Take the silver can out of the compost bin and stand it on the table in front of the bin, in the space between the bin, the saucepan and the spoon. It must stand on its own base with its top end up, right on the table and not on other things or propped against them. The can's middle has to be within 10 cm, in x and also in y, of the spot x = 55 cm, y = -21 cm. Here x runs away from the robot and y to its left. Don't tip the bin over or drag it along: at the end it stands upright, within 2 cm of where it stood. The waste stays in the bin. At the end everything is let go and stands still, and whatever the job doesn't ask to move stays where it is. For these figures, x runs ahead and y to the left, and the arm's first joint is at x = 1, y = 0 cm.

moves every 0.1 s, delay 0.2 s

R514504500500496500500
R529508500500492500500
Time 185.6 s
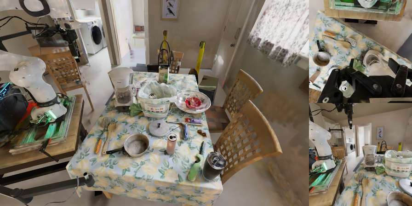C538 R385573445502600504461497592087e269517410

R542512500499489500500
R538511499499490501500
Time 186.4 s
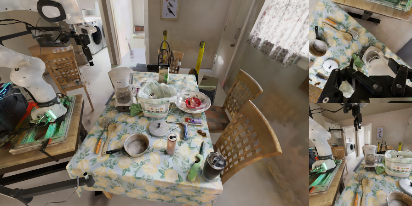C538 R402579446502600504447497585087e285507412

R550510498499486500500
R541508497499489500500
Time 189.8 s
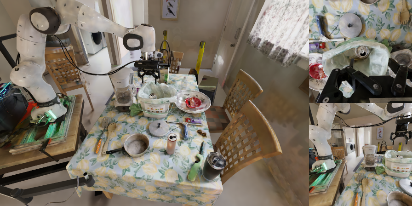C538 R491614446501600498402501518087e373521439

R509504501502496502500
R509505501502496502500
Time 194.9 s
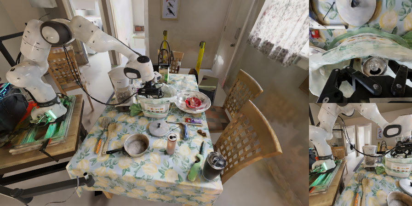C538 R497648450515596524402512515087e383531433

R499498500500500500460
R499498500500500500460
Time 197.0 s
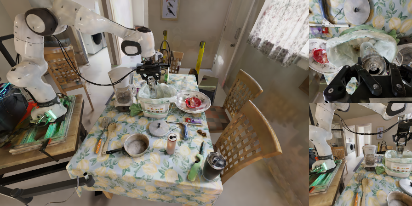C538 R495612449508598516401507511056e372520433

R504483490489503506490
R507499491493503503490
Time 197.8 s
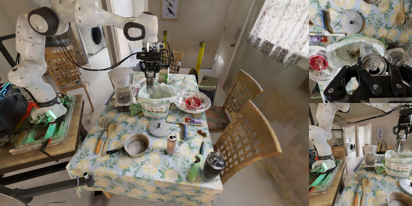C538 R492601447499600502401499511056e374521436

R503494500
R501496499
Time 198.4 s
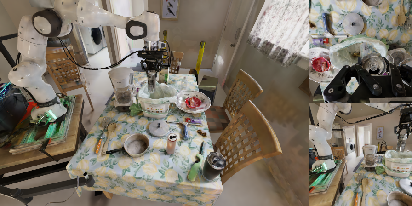C538 R494600447499600500401499513056e375523437

R498502500
R498501500
R498501501
R498501501
R498500501
R498500501
hold
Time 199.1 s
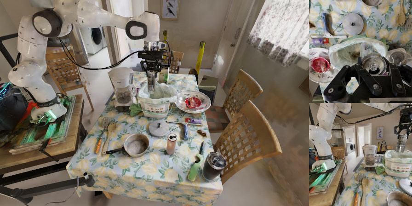C538 R494600446499600500401499513056e376523437

hold
hold
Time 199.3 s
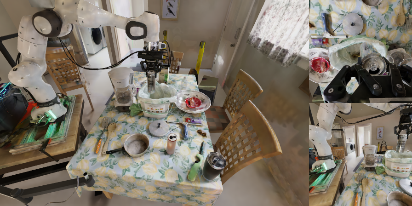C538 R494601446499600499401499513056e375523437

hold
R488498492
R476498482
R474498480
R467498474
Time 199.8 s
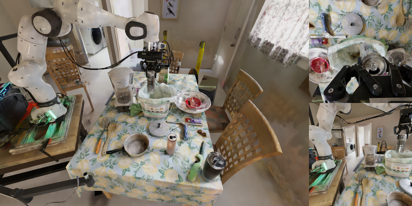C538 R494601446499600500401499513056e375523437

R463498471
R459499468
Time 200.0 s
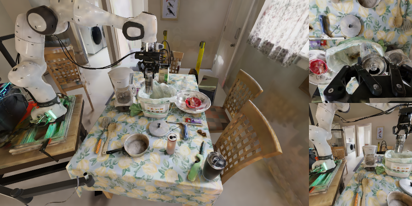C538 R489601443498600500401498514056e371519435

R469499475
R468502475
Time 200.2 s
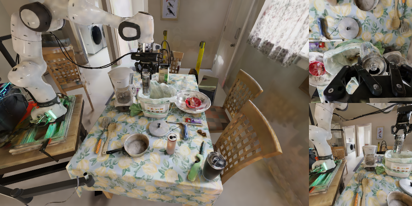C538 R485601439498600500401498514056e367516434

R468505474
R464509470
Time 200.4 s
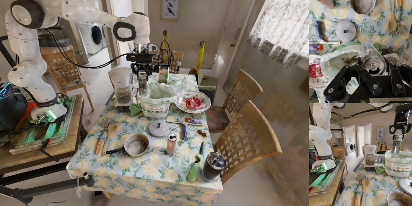C538 R479601436498600500401498514056e363512432

R472507475
R473512475
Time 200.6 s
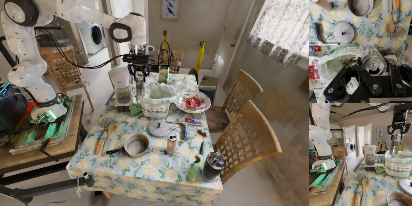C538 R475602433498600500401498514056e359510431

R474518476
R473524474
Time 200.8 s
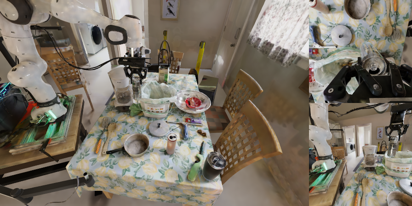C538 R470603429497600500401497514056e355508429

R480519479
R485524482
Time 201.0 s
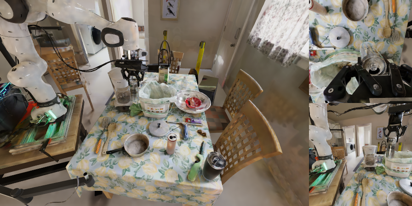C538 R466607426497600500401497513056e353506428

R489529484
R491536485
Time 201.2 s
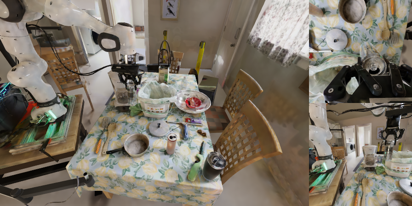C538 R462611424497600500401497513056e351506428

R494528486
R499531488
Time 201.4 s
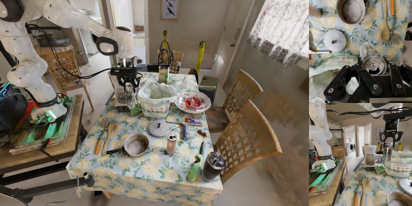C538 R460616422497600500401497513056e350505427

R504535490
R507542491
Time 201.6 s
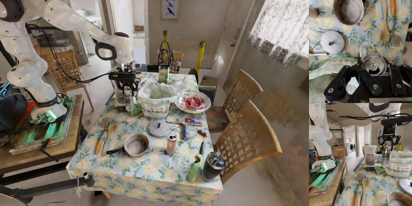C538 R457621421497600500401497513056e350505427

R509535492
R510538493
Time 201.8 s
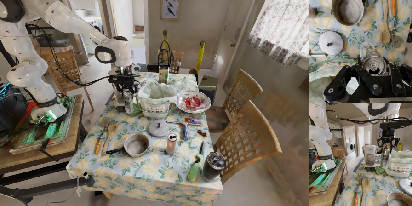C538 R456625421498600500401498513056e351506427

R512540494
R512545495
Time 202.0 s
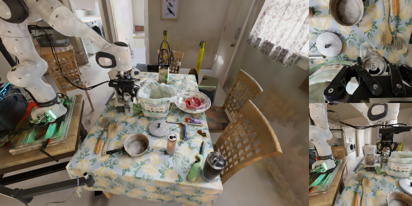C538 R456632420498600499401498512056e354507428

R512536495
R512538495
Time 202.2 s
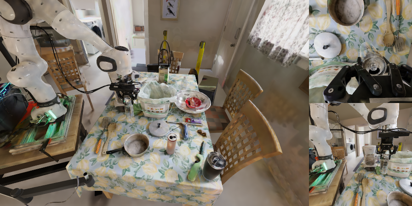C538 R456637420498600499401498512056e357508428

R513538496
R513539496
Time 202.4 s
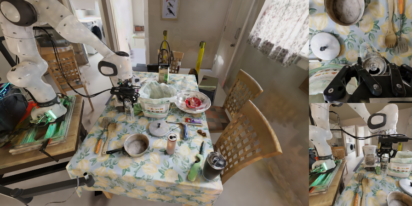C538 R456642420498600499401498512056e359510429

R512533495
R512529495
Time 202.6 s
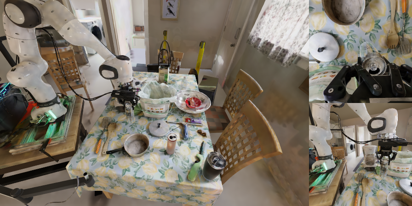C538 R456649420498600499401498512056e363512429

R512525495
R513521495
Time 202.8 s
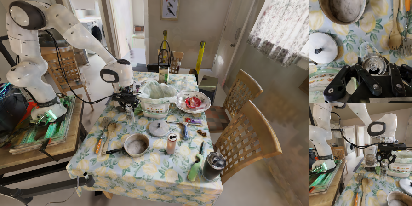C538 R456654420498600499401498512056e366514430

R513518495
R513515495
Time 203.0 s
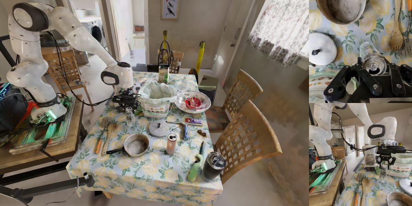C538 R455657420498600499401498512056e368516430

R514513495
R514512496
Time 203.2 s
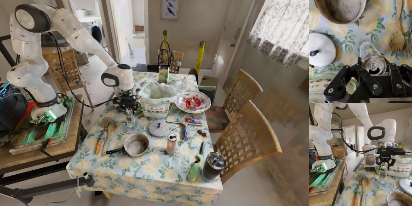C538 R455660420498600499401498512056e369517430

R514512496
R514512495
